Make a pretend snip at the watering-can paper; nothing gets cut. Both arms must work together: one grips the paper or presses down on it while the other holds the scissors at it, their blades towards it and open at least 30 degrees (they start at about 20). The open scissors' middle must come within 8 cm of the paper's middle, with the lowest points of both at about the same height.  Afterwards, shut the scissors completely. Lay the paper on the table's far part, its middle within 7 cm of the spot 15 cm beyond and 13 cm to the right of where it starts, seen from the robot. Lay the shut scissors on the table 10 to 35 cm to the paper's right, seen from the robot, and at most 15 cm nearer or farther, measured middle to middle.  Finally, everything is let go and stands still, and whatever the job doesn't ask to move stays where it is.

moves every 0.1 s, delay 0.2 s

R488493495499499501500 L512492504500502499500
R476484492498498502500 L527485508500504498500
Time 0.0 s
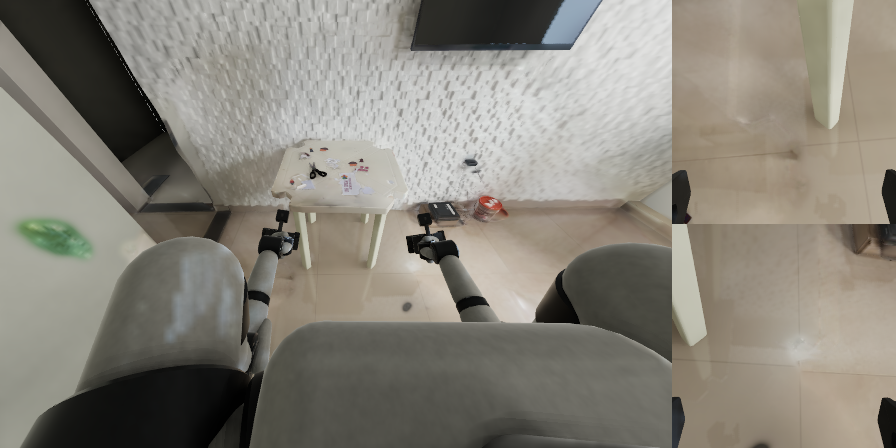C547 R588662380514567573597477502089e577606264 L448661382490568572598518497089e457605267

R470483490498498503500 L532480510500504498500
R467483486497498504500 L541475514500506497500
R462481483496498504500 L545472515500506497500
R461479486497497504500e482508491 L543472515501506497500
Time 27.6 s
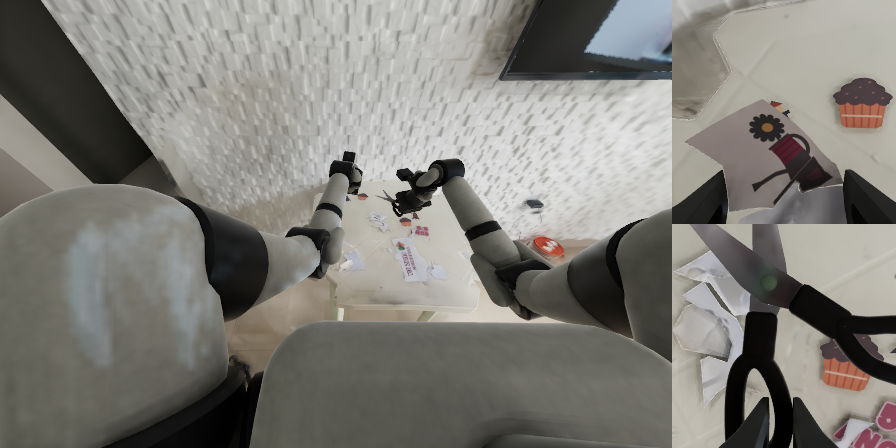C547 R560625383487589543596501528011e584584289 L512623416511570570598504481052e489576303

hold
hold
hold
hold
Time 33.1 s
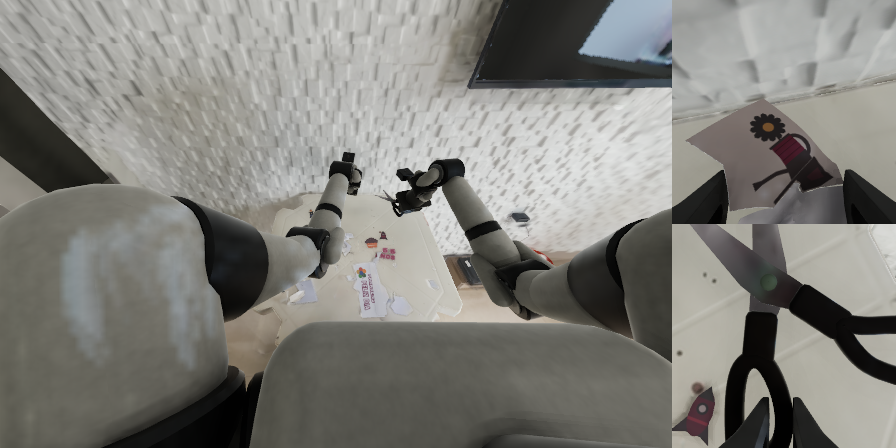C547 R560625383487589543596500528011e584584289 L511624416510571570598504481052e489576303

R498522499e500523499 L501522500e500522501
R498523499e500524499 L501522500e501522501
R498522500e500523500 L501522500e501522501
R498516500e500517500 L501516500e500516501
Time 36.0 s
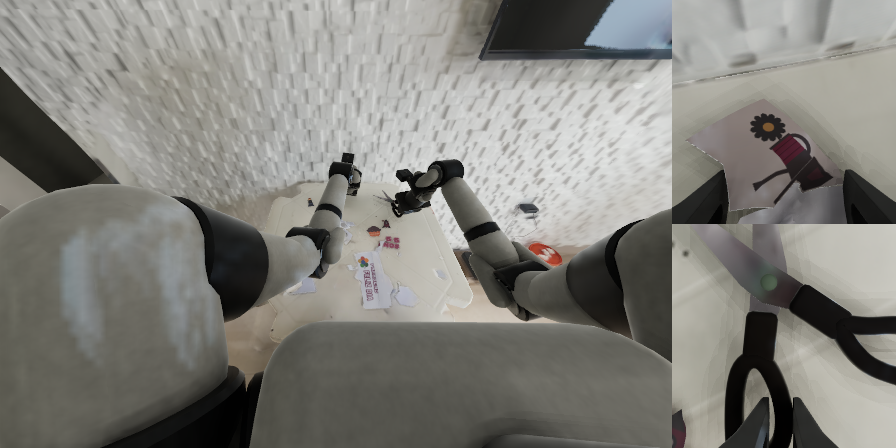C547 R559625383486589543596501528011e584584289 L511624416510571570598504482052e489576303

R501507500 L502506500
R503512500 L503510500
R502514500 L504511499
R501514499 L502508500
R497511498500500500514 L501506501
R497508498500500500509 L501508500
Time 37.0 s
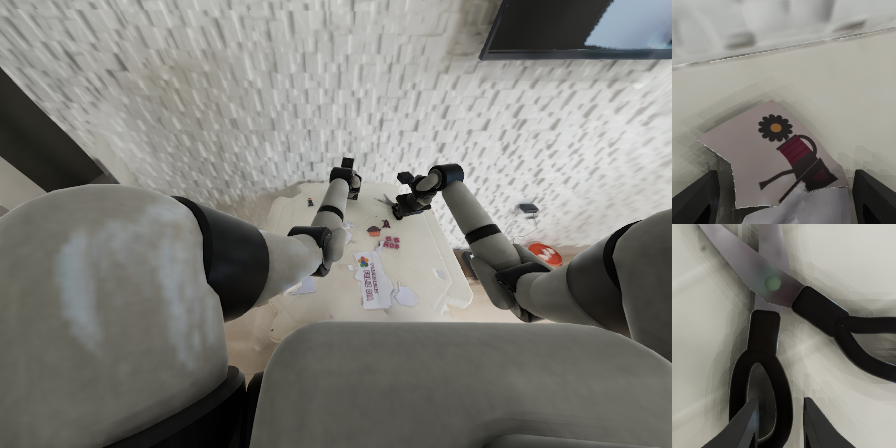C547 R561628384487589544596501527020e584585288 L510628416509571570598505483068e490575303

R498505498 L504502500
R498504499 L503501500
R498503499 L502501500
R499494500500499500533
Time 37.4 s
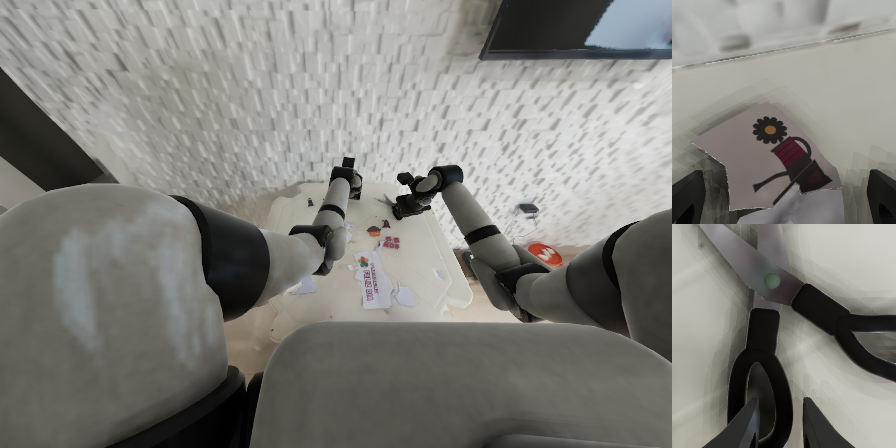C547 R561629383487589544596501527020e584585288 L511628416509571569598504482075e490575303

R500486500500499500533
R498488506499491499520
R496492515499483499500
R500494519499481499500 L500492498
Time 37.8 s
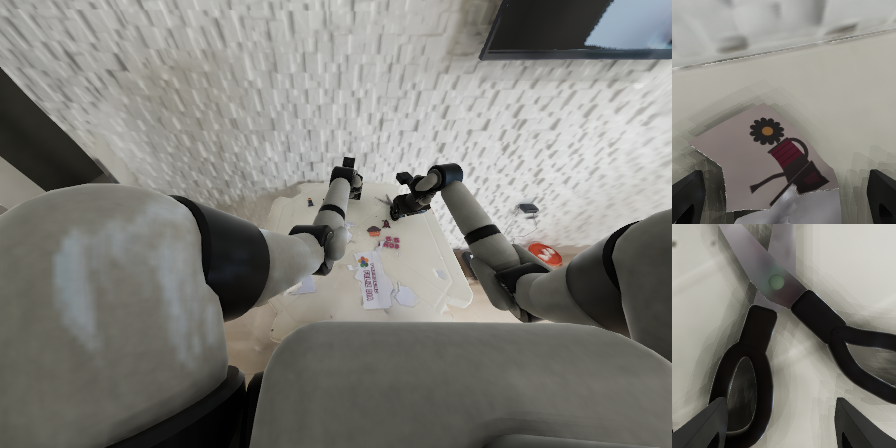C547 R559627383485589543595501530050e585583289 L511628416510571569598504482075e490575303

R506493522500482498500 L499482495
R503492522500482498500 L497478489500500500515
R499492521500481498500 L494480484500499500515
R500493514500489499500 L489488475499499500509e498529480
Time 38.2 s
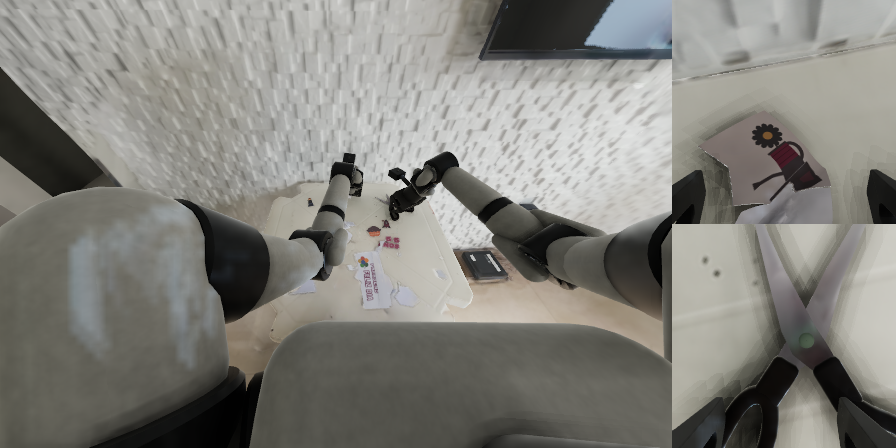C547 R557627390475590535583502555051e590567296 L512622415510571570598504482078e490578301

R498494506500497500500 L488492472e498528479
R498497501 L491495474
L495500484
L496499488
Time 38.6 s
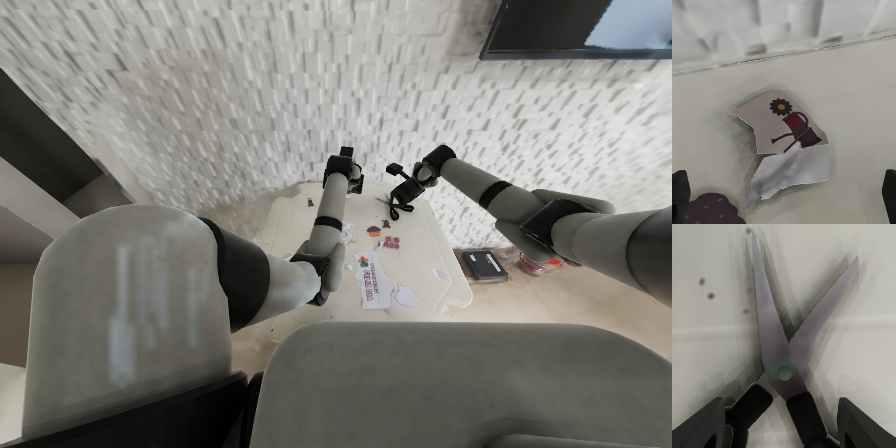C547 R557625394472591532575500566051e588559300 L509614407510570571598504483089e489587295

L497497486
L497496486
L497499488
L497501490
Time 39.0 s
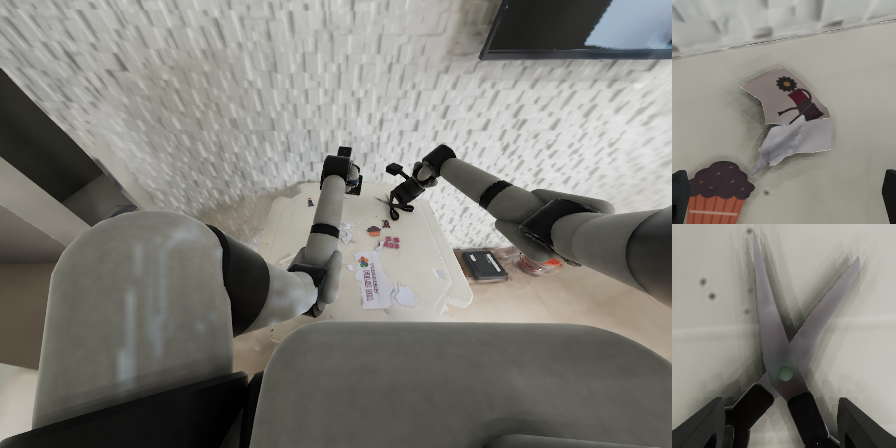C547 R557625394472591532576500565051e588559300 L507612402510570571598504483089e487591292

L497500491
L498499492
L499499492e503505495
L499500491e503505495
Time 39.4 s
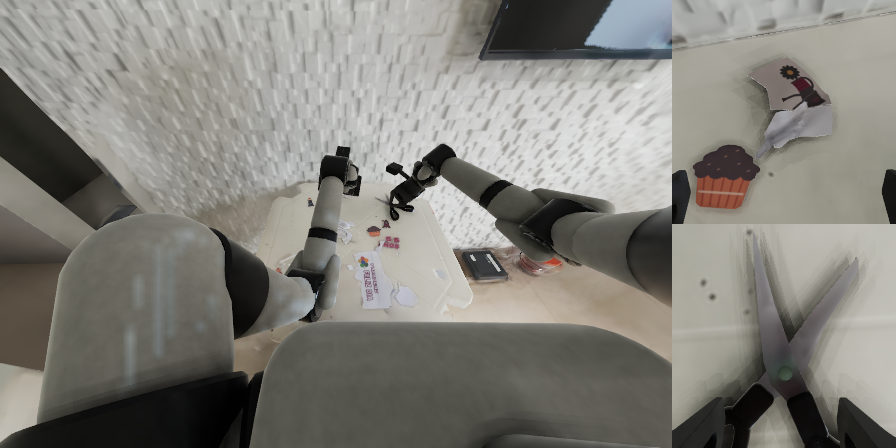C547 R557625394472591532576500565051e588558300 L506610399510570570598504483089e487593290

L500501493
L502501496
L501502498
L501502498
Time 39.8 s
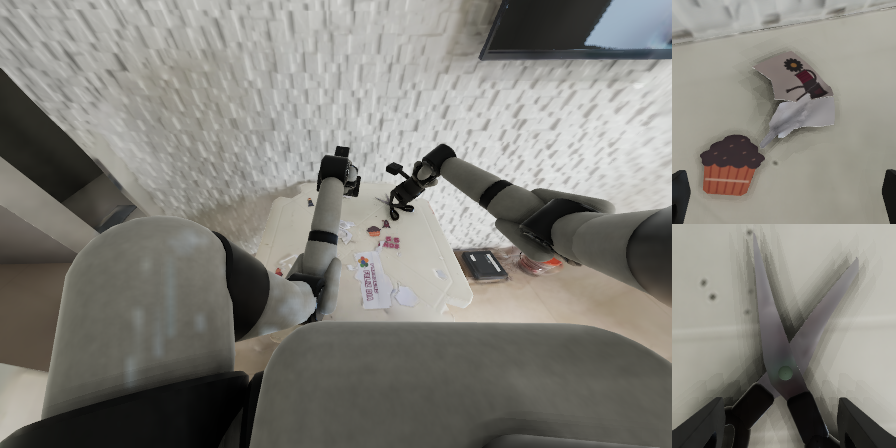C547 R557625394472591532576500565051e588558300 L505609397509570570598504483089e487594289

L501503498
L501502498
L501502498
hold
hold
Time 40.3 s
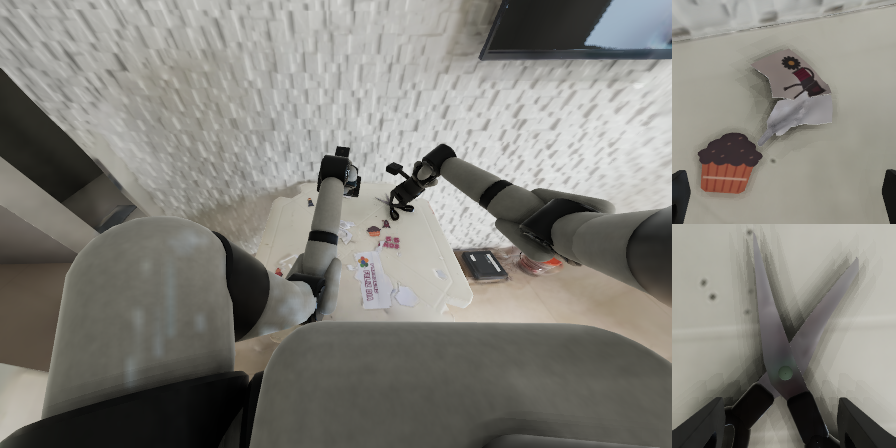C547 R557625394472591532576500565051e588559300 L505609397510571570598504483089e487594289

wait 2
R500504501500507500500
R499506501500515500500
R497508501501513501500
R494512498500506501500
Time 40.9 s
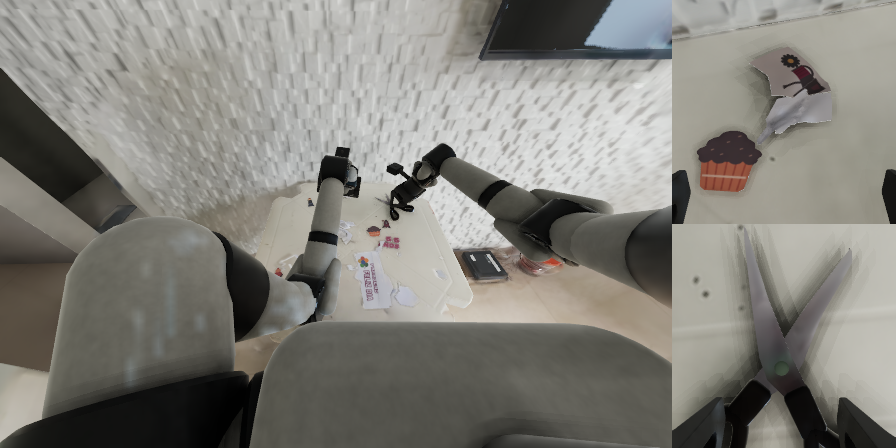C547 R558625394475591533580500560051e587559300 L505610396510571570598504482089e487594289

R498511499500505500500
R499508501501503500500
R499509501
R500508500
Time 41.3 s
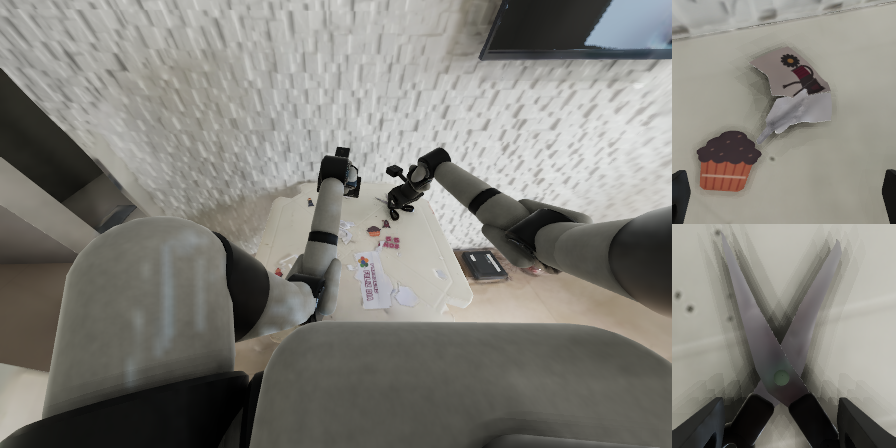C547 R557628394478591536586500552051e585564300 L505610396510571570598504482089e487594289

R500505500500501501495
R500504500500501500495
R501504500500500500492
R500504500500500500492
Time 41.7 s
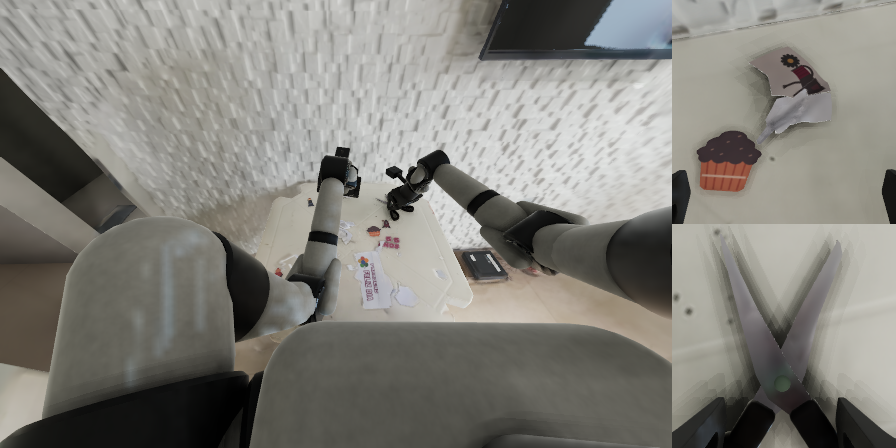C547 R556629394478591536586501551048e584565300 L505610396510571570598504482089e487594289

R501503500500500500492
R501503500500500500492
R501503500500500500492
R501502500500500500492
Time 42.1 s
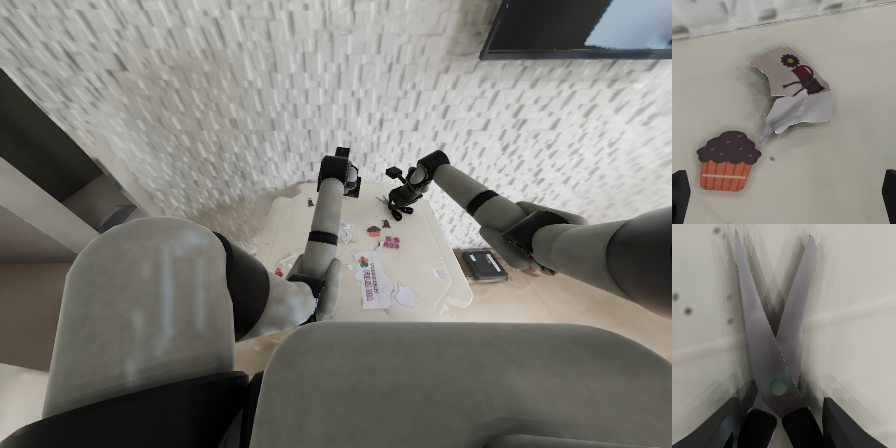C547 R556629394478591536586501551036e584565300 L505610396510571570598504482089e487594289

R500501500500500500492
R499500501501500500492
R499500501501500500492
R500501500500500500495
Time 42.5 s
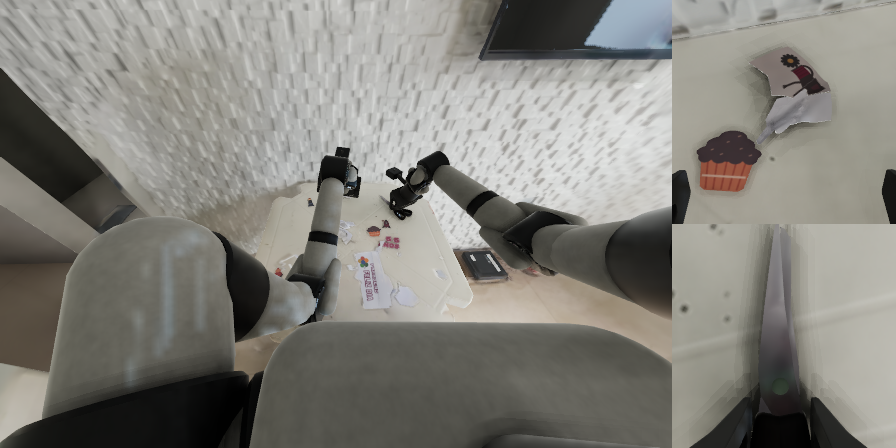C547 R556630394478591536586501551026e584565300 L505610396510571570598504482089e487594289

R500501500500500500495
R500500500500500500506
hold
hold
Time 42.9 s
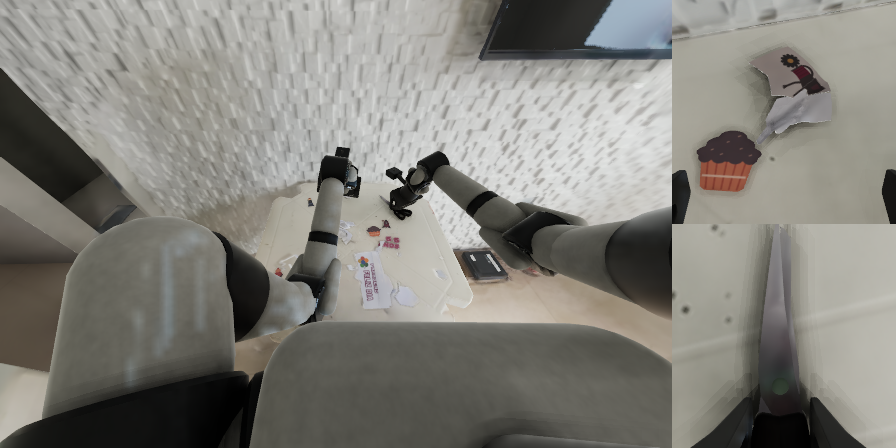C547 R556630394478591536586501551026e584565300 L505610396510571570598504482089e487594289

hold
R500501500500500500525
R500501500500500500525
R500501500500500500515
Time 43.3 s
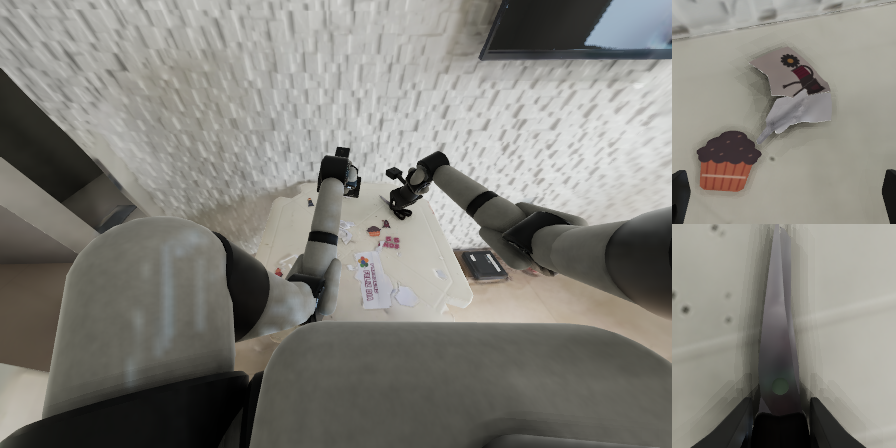C547 R556630394478591536586501551030e584565300 L505610396510571570598504482089e487594289

hold
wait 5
R500490500
R500479499
R506471489500500500540
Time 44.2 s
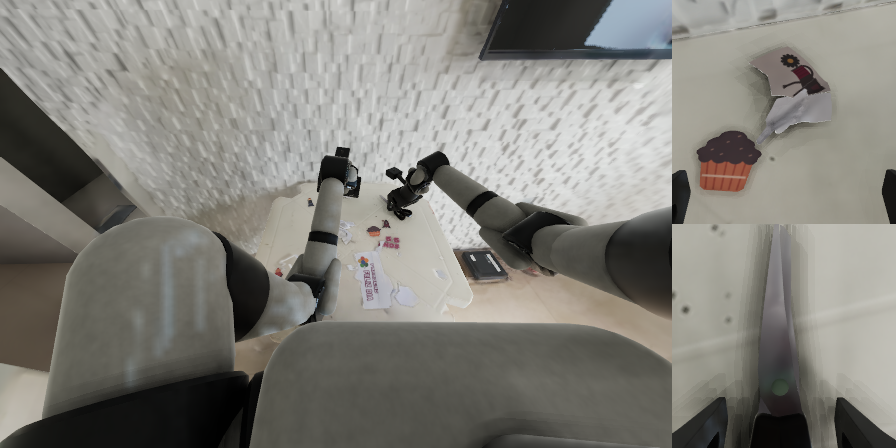C547 R556630394478591536586501551049e585565299 L505610396510571570598504482089e487594289

R514466482501501500540
R522469471501501499527
R526478462499501498507
R517492474
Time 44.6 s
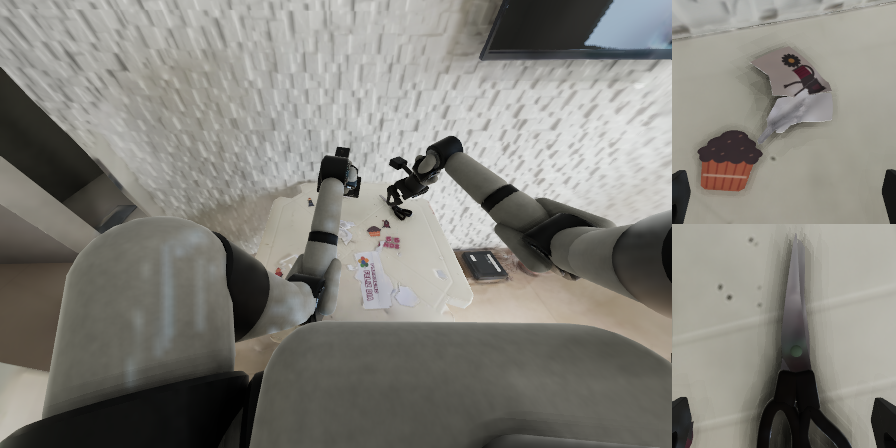C547 R557616389476590537586501552086e591564296 L505610396510571570598504482089e487594289

R509501492
R502504498
R501502500
hold
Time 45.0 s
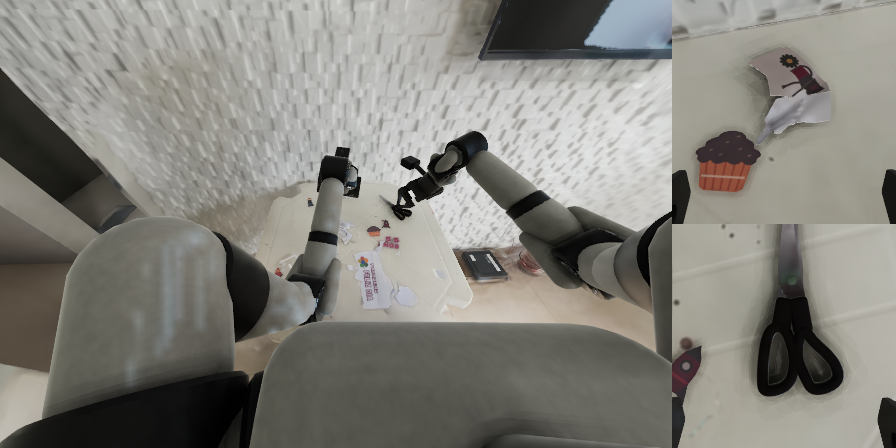C547 R562612380478591536586501551089e599565290 L505610396510571570598504482089e487594289

hold
hold
hold
hold
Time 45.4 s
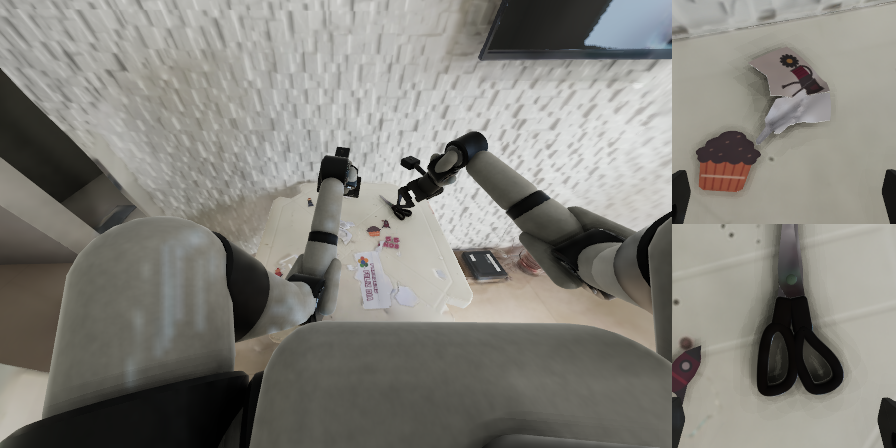C547 R562612380478591536586501551089e599565290 L505610396510571570598504482089e487594289

hold
hold
hold
hold
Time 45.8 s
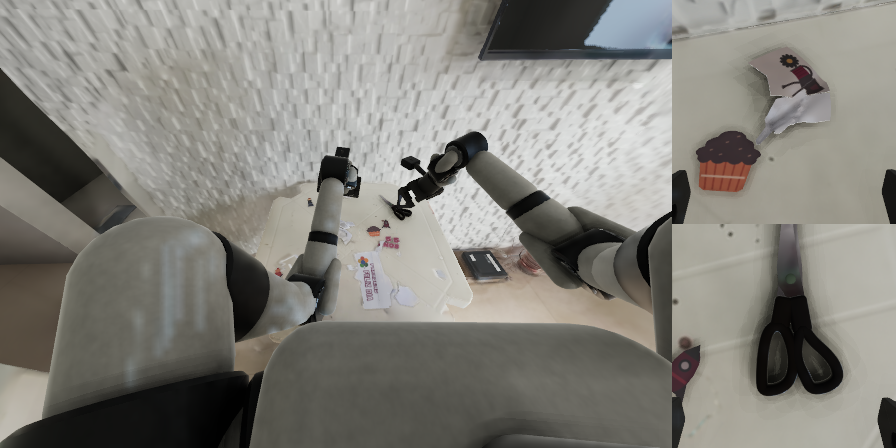C547 R563612380478591536586501551089e599565290 L505610396510571570598504482089e487594289

hold
hold
hold
hold
